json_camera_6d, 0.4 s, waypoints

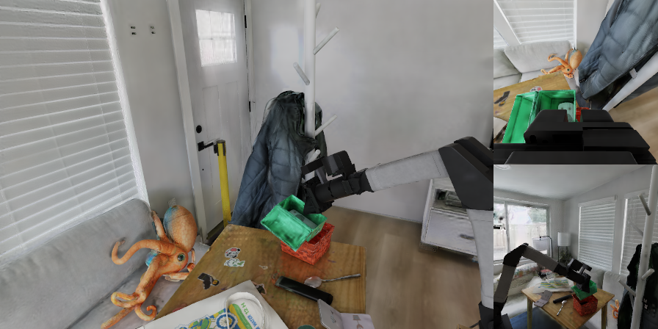R 192 152 932, -55 31 78, 72 -30 63, 1. Camera 623, -6 -93 -36
{"arm": {"position": [0.192, 0.152, 0.932], "rotation": [-0.423, -0.904, 0.057, 0.719, -0.297, 0.628], "gripper": 0.001}}

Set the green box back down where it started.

{"arm": {"position": [0.181, 0.132, 0.920], "rotation": [-0.510, -0.846, 0.157, 0.698, -0.300, 0.650], "gripper": 0.000}}
